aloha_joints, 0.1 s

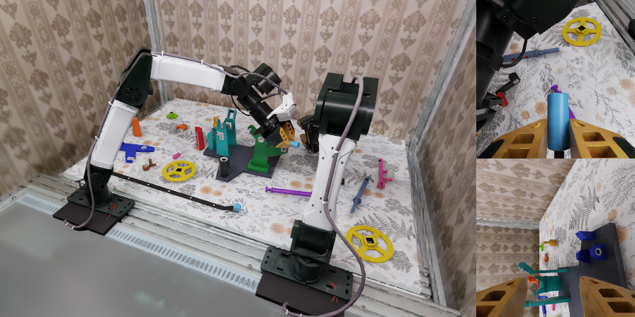R joints -1 100 44 34 -47 61, 428 -188 140, 64 72 -27, -3 -33 -94, 40. L joints -51 122 105 -33 37 44, 276 -178 176, -13 -78 -61, -96 25 -12, 16. Camera -405 -304 598, 76 31 -58, 38 -92 0
[-0.894, 2.129, 1.836, -0.569, 0.642, 0.767, 0.17, -0.016, 1.744, 0.769, 0.586, -0.823, 1.070, 0.43]

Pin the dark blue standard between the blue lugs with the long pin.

[-0.859, 2.081, 1.870, -0.486, 0.625, 0.723, 0.00, -0.016, 1.744, 0.769, 0.586, -0.823, 1.070, 0.43]
